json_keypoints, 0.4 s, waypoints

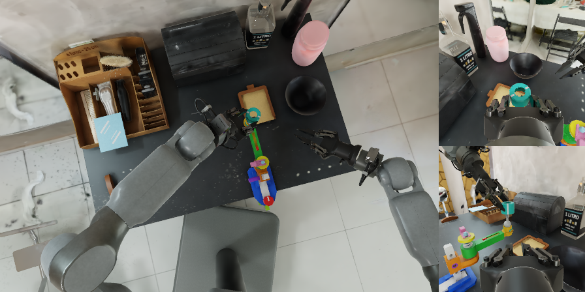R 618 -123 152, 31 89 -34, 94 -33 1, 21. L 642 38 191, 48 -52 -71, -71 -70 3, 45. Camera 421 114 1150, 12 1 -99, 14 -99 1
{"right": {"points": [581.2, -229.6, 192.5, 599.0, -116.3, 151.9, 637.7, -129.7, 152.2]}, "left": {"points": [583.8, 100.4, 275.7, 618.5, 15.3, 192.0, 664.6, 60.7, 190.0]}}

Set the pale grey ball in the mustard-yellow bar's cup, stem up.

{"right": {"points": [581.3, -229.7, 192.5, 599.0, -116.3, 151.9, 637.8, -129.7, 152.2]}, "left": {"points": [582.0, 98.9, 255.3, 621.0, 19.0, 171.0, 656.9, 53.9, 169.3]}}
